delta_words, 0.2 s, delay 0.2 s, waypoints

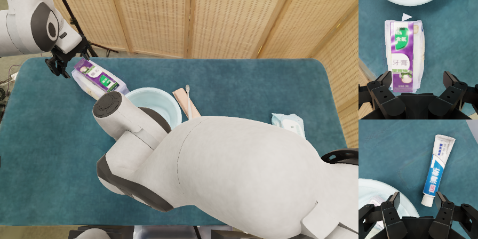R -88 742 174, 18 98 -10, -48 0 -88, 60. L -350 656 463, 0 100 -1, -58 0 -81, 85. Camera 858, 0 93 38, 100 -1 0

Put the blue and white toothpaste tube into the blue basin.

R right 5 down 33 near 50 cw 16 open 1 L right 0 open 1
